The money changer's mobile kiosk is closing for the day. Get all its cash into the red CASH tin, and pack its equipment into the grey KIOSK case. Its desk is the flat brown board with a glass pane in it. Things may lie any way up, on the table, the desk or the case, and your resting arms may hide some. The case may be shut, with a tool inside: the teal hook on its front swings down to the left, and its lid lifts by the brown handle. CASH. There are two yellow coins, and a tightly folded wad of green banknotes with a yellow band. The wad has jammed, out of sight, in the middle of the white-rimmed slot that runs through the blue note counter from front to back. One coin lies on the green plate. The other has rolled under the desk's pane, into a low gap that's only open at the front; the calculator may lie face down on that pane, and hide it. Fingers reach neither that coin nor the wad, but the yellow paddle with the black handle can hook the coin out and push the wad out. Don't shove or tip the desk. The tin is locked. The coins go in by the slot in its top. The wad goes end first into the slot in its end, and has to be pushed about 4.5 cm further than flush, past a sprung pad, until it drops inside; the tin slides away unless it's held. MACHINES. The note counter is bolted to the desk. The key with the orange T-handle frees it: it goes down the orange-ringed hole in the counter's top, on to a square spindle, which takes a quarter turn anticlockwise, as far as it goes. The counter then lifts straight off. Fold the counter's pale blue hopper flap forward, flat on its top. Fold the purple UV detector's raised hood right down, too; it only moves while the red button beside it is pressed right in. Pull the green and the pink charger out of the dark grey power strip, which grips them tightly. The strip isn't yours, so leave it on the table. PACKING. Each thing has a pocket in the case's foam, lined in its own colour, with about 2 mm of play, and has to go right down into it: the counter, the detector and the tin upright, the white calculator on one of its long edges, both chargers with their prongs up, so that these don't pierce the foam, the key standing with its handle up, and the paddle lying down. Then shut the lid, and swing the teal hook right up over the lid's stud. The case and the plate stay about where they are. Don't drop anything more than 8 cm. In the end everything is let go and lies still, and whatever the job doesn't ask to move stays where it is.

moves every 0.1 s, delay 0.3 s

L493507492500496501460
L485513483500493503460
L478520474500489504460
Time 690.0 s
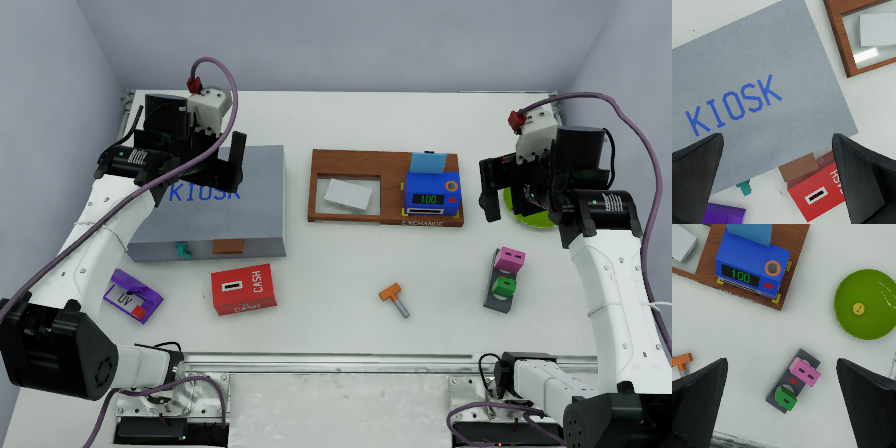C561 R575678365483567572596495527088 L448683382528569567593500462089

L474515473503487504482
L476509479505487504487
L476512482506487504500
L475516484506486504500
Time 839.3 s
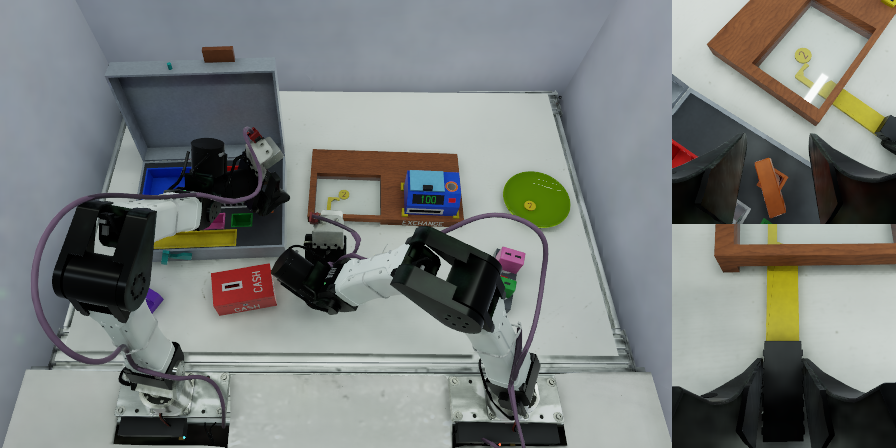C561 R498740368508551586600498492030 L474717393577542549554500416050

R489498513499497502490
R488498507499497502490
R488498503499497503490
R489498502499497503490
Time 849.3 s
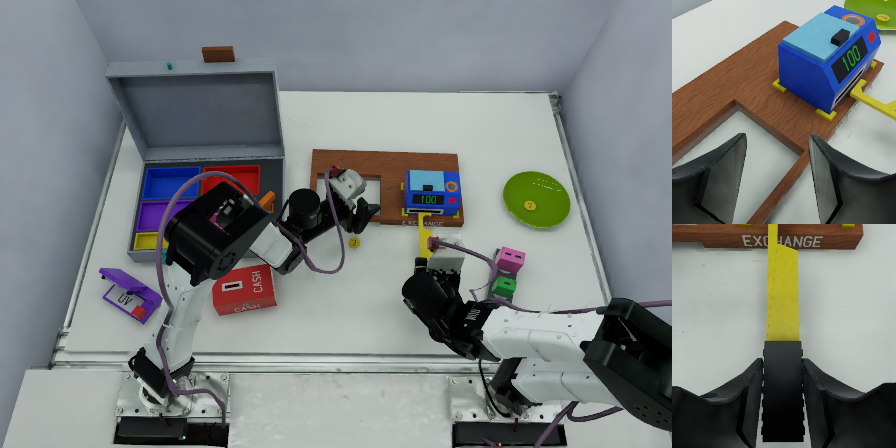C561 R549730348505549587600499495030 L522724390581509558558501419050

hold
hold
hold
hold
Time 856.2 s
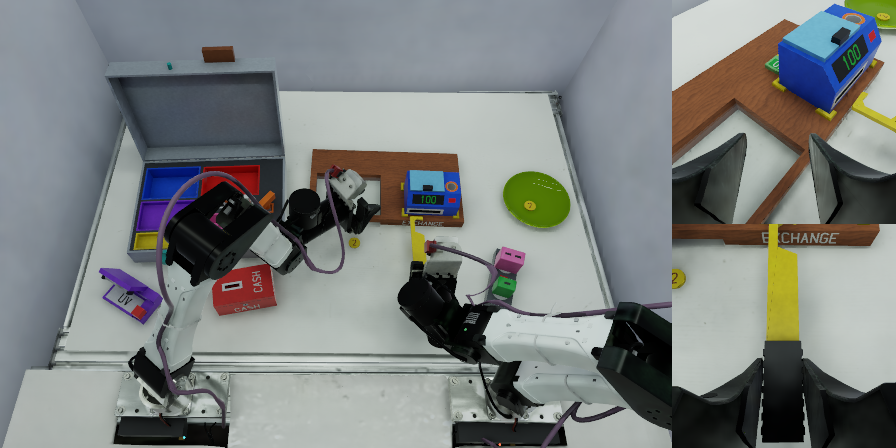C561 R545728345500549587600504498030 L522724390581509558558500419050

R515507494500504495490
R514506494500503495490
R513505495500503495490
R513506495500502495490
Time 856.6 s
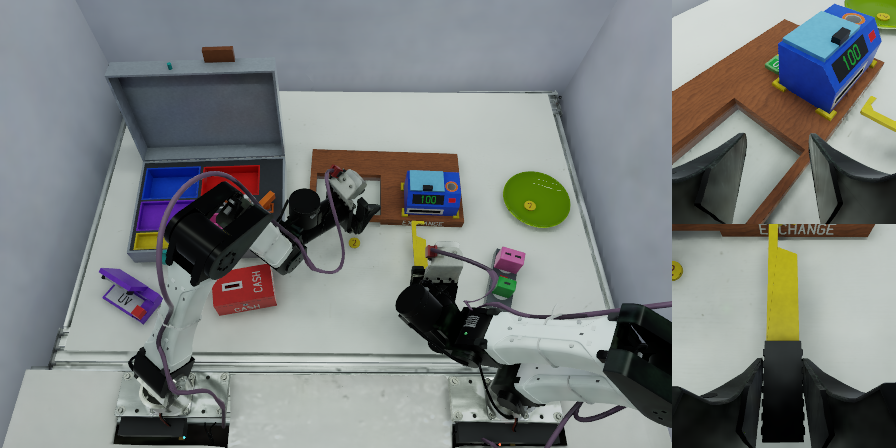C561 R546728343502549587600503497030 L522724390581509558558500419050

R512505495500502496490
R509504496500501497490
R505502498
R502501499
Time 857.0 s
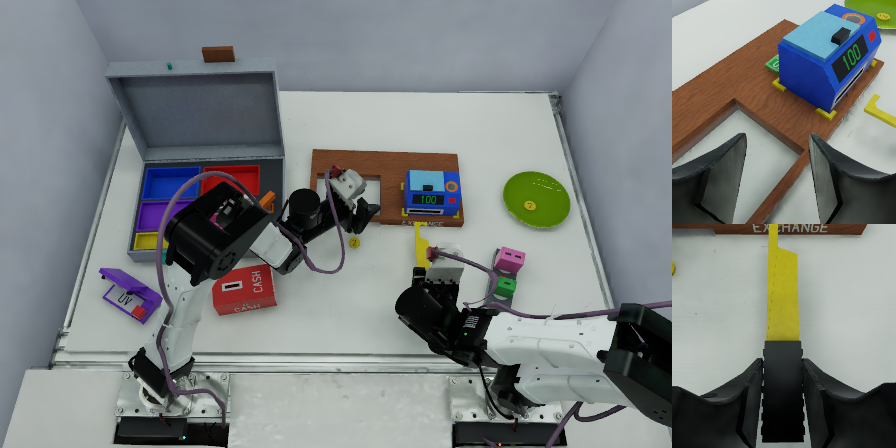C561 R547729343504549587600501495030 L522724390581509558558500419050

hold
hold
hold
hold
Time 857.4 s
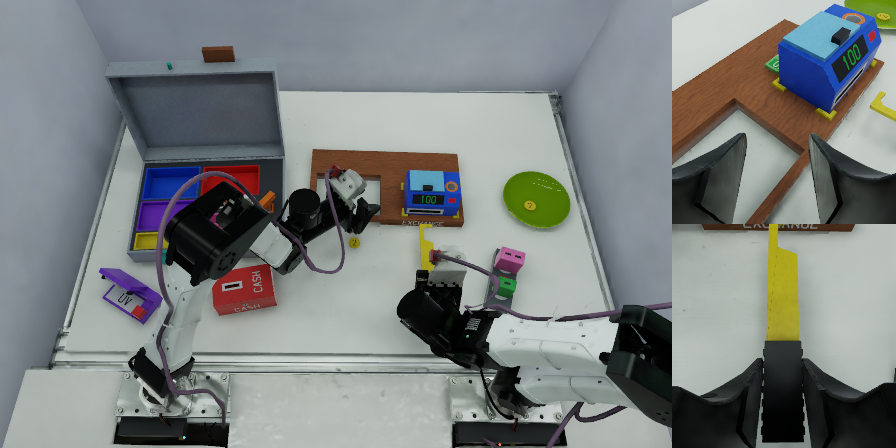C561 R549730342505549587600499494030 L522724390581509558558500419050

hold
R492500494501505500490
R485500487501510500490
R476502492502517500490
R475504501503523501490
R487502506505521502490
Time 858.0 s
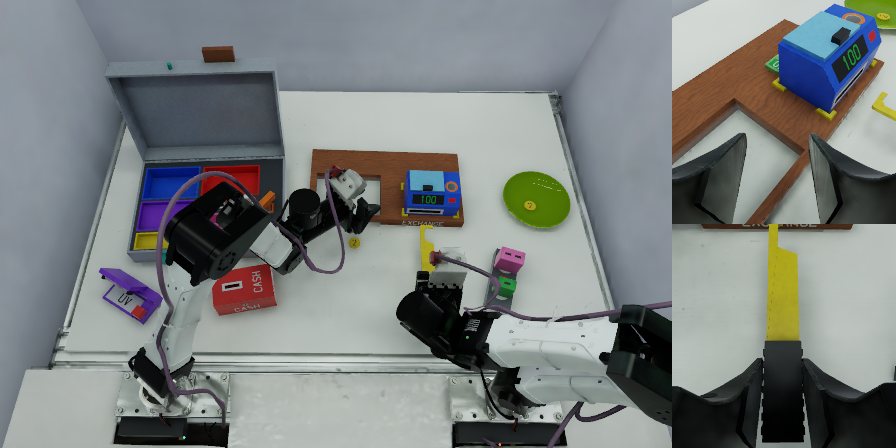C561 R547730340506549587600499494030 L522724390581509558558500419050

R496505508505517502490
R501505509505512502490
R500509511504509500490
R499508510503507500490
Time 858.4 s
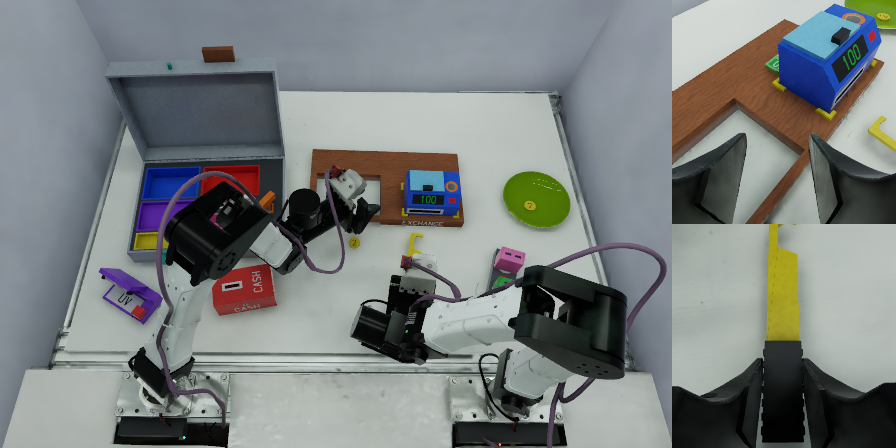C561 R539733340521549585597499477030 L522724390581509558558500419050

R498506509503505500490
R497504508503504501490
R497505508503503501490
R498505507503503501490
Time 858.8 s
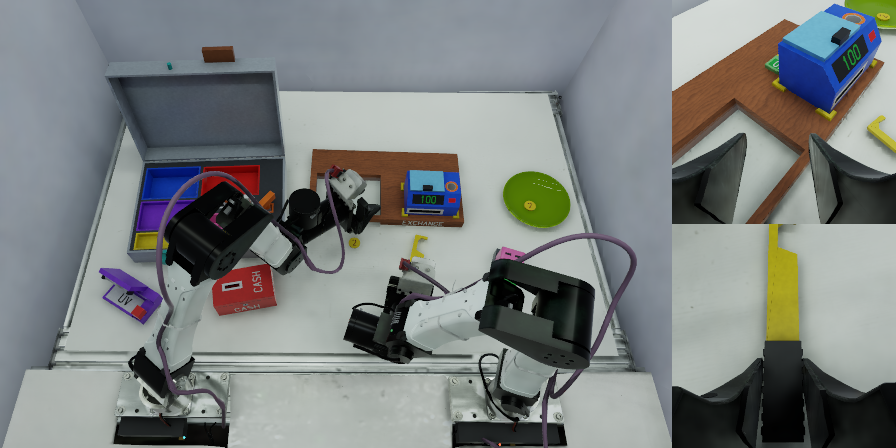C561 R539738340526548583596497472030 L522724390581509558558500419050

R498505507503503501490
R499507506502502501490
R499505505
R500504504
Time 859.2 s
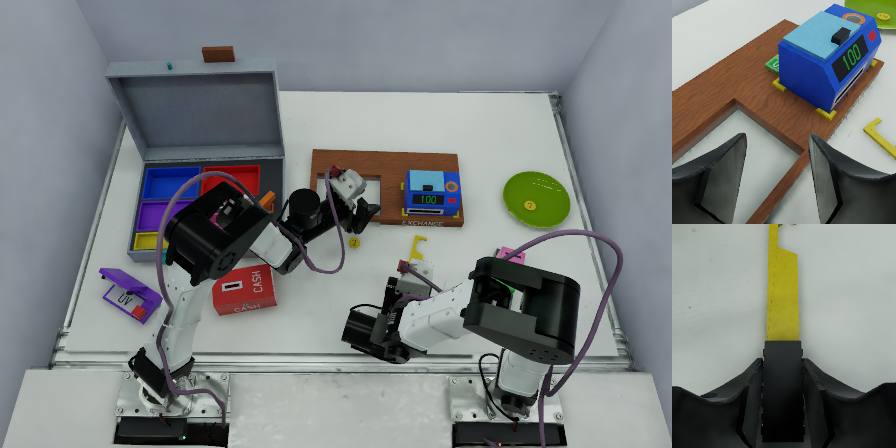C561 R539740341527547584596498471030 L522724390581509558558500419050

R502504503
R503504502
R505504502498502498490
R505504501498502498490
